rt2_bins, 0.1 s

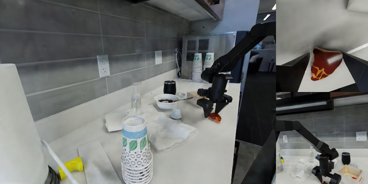R 277 -153 14, 12 0 -99, -26 -96 -3, 72. Camera 48 534 342, 71 -64 -29, -68 -74 -5

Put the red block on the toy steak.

0 128 128 132 127 128 128 43
